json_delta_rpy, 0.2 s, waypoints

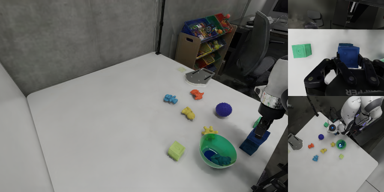R 354 -88 127, -19 -9 -98, -21 98 -5, 48. Camera 283 534 641, 66 -36 -66, -46 -89 2

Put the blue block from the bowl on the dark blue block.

{"arm": {"position": {"x": 0.2, "y": 2.0, "z": 0.8}, "rotation": {"roll": 0.1, "pitch": -0.1, "yaw": -0.3}, "grip": 0.09}}
